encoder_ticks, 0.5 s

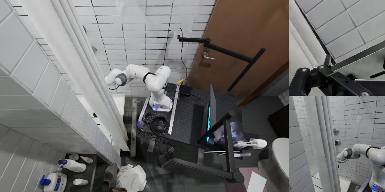R joints -13 97 20 -55 50 80 67, 508 262 -95, -41 90 12, 74 41 -54, 85. Camera -79 699 1120, 16 -55 -82, -96 -27 0
1898,3150,2275,1425,2617,2963,2806,85

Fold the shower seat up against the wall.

1955,3013,2246,1233,2681,3043,2802,85
